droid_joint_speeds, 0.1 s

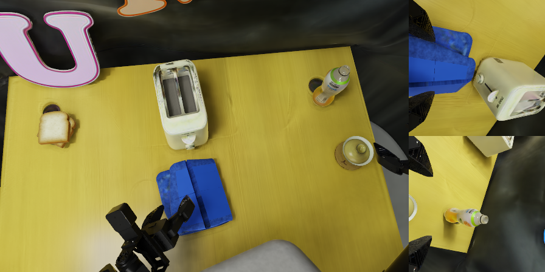R joints 3 -8 -46 -130 32 48 93, 380 -446 248, 75 30 -59, 39 -92 3, 92. L joints 39 15 -6 -145 66 41 41, 289 92 120, 65 -30 -70, 17 -85 51, 80. Camera 186 26 1018, 29 -3 -96, -11 -99 0

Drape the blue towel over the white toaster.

[0.00, 0.00, 0.00, 0.00, 0.00, 0.00, 0.00, 0.00, -0.06, 0.05, -0.09, 0.18, -0.09, -0.13, -0.11, 0.13]
